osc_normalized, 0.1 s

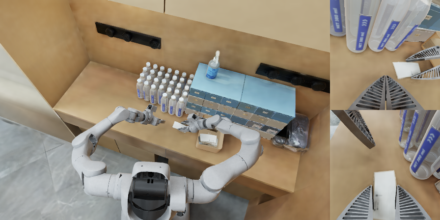R 557 -154 18, 27 61 -75, 92 -40 1, 52. L 569 -24 51, 33 -58 -75, -51 -77 38, 0. Camera -166 -39 1351, 54 1 -84, 6 -100 3

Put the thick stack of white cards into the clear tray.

[-0.008, -0.001, 0.024, -0.001, 0.003, 0.004, 0.18, 0.000, 0.000, 0.000, 0.000, 0.000, 0.000, 1.00]
